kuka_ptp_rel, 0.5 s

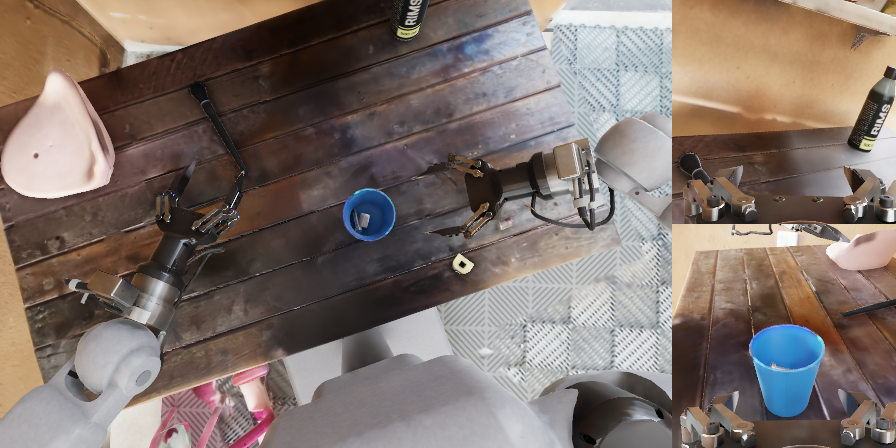R joints -152 13 100 122 51 2 -55, 285 -175 106, 14 84 -52, 99 -16 0, 88. L joints 139 5 -77 -136 -88 -10 -11, 438 111 149, 74 -60 -30, -54 -80 28, 88. Camera 239 -29 800, 9 -1 -100, -33 -94 -2

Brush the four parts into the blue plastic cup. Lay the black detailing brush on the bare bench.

R: GRIP(87.7)
L: PTP_REL {A1 -4.82, A2 25.51, A3 -2.06, A4 3.38, A5 -24.05, A6 -9.88, A7 -26.52}
L: GRIP(87.4)
